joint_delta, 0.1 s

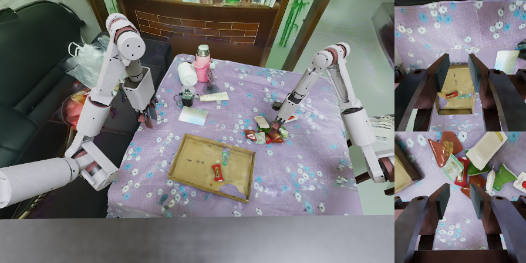R joints 146 -64 -120 -86 51 123 -15, 531 -324 96, -1 2 -100, 72 -69 -2, 32. L joints -125 -103 132 -109 -24 141 -134, 498 145 197, 1 -1 -100, 96 -30 1, 30. Torso joints 502. Base. Head 0 57. Camera 117 1 716, 54 -2 -84, -1 -100 1

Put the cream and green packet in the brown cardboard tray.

R488533511513496479400501 L500500500500500500500501 B500500500
